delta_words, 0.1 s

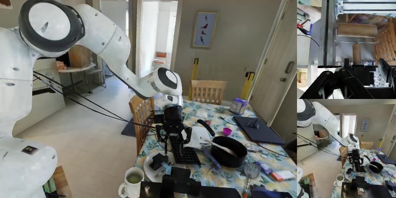R 112 381 391, -4 56 -83, 100 -1 -5, 49. Camera 655, 2 41 91, 100 -6 0

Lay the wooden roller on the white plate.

R right 2 down 14 near 22 tipnear 5 cw 3 tipleft 1 open 1
